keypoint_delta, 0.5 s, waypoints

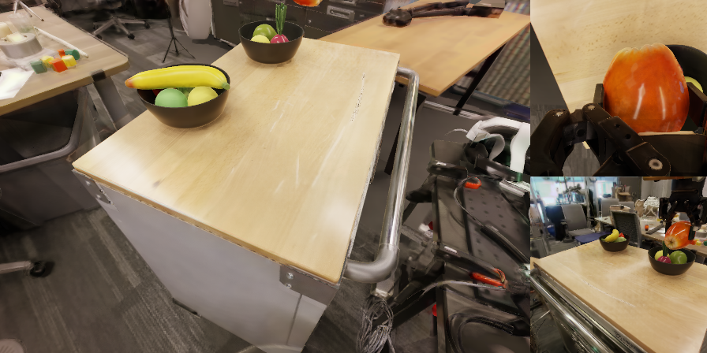R 99 138 736, -1 100 3, -63 2 -78, 71. Camera 300, 0 73 68, 100 0 0

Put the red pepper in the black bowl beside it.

R451529533489501454521499532
